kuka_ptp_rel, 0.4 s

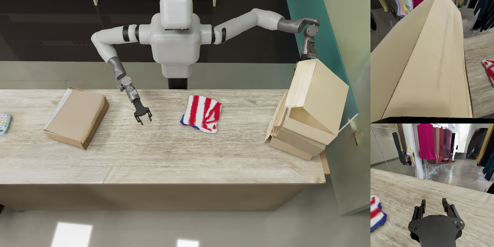R joints -37 50 -7 -128 34 -4 -6, 386 -164 141, 88 46 -13, 46 -89 0, 45. L joints 77 52 -99 -82 -46 33 -73, 238 658 304, 83 -15 -54, -18 -98 0, 10. Camera 1143 53 1573, -46 0 -89, 0 100 0

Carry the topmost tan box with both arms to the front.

R: GRIP(45.2)
L: PTP_REL {A1 0.01, A2 0.00, A3 0.02, A4 -0.05, A5 -0.03, A6 -0.03, A7 -0.04}
L: GRIP(0.0)
